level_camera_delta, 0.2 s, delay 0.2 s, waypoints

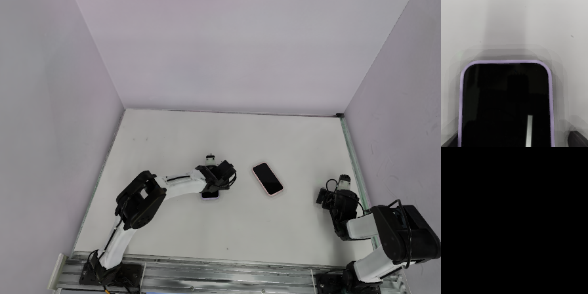R 461 966 433, 28 56 78, -95 4 31, 95. L -42 978 496, -3 86 51, 100 0 6, 93. Camera 992, 0 83 56, 100 0 0

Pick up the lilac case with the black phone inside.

R498498500 L500470500499516501502
